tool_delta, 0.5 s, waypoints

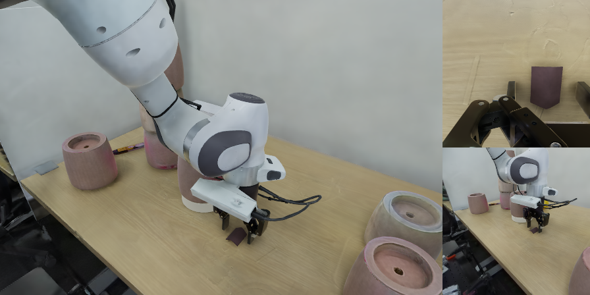R 40 542 484, -3 100 -5, -81 0 59, 68. Camera 556, 0 52 85, 100 0 0

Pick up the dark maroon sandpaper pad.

R504500505500501501499
